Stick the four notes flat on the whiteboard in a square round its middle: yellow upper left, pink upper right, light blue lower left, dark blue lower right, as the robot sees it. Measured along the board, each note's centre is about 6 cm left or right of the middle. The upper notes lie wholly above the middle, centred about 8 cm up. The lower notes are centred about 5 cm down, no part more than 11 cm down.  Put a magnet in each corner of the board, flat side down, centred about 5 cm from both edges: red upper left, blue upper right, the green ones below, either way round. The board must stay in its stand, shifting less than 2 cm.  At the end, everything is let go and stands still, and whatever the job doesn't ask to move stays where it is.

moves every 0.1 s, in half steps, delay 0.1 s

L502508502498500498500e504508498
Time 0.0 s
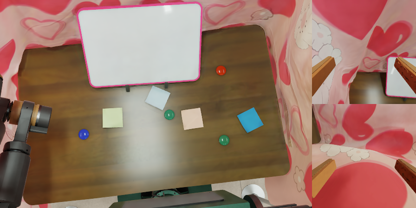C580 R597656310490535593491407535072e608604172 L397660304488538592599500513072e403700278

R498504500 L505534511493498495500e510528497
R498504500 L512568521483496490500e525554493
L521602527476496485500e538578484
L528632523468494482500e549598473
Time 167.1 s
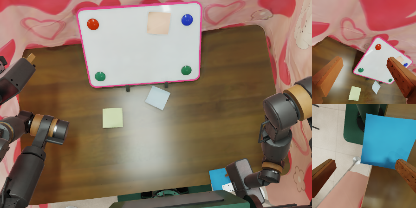C580 R567776223486597482461511591072e562639273 L412692312511565575582451531053e408721272

R503512508512450521500e481534506
R505510507512448519500e483534506
R504508504512446519500e483532504
R502506502512448521500e481534504
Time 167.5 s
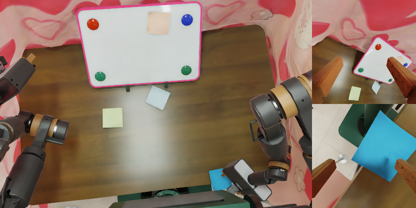C580 R567778225477596483427494568072e558646274 L412692312511565575582451531053e408721272

R500502500512450521500e481536504
R500500496514450522500e484532502
R498496496514452522500e484534502
R503494494512454519500e486528500
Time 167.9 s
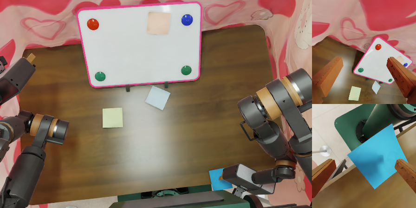C580 R567778225467593482409474534072e554653275 L412692312511565575582451531053e408721272

R500494496512458519500e488528499
R499492494512462517500e488526499
R499490492510466517500e490522499
R499490494508470515500e490520499
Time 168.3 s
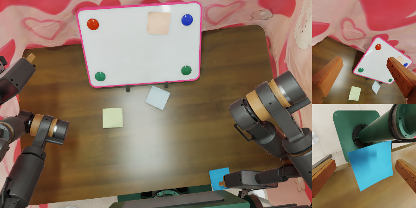C580 R566776224459589479409459503072e551659274 L412692312511565575582451531053e408721272

R500492496509476511500e492516497
R498494496507480511500e494514499
R500494496503486508500e496512500
R500496498502492504500e498506500
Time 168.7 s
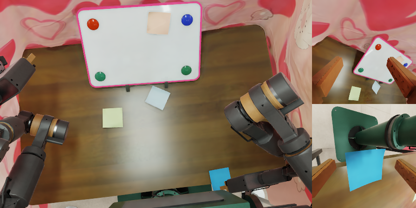C580 R566774222456587477413452487072e550662274 L412692312511565575582451531053e408721272

Re500502500
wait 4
R498502500
R498504498
R498504498500502502500
